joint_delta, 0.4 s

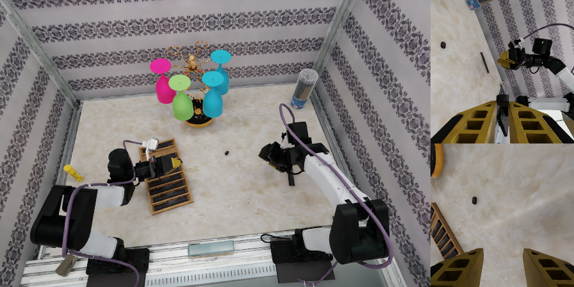R joints 5 76 49 -36 -21 39, 299 -220 122, 40 39 -83, -38 -75 -54, 38. L joints -8 88 23 57 67 -61, 274 97 173, 22 -97 -7, -34 -14 93, 10. Camera -127 -14 933, 53 -2 -85, -5 -100 0

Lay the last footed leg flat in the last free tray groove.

R409861811132705121501 L532548452699517183494
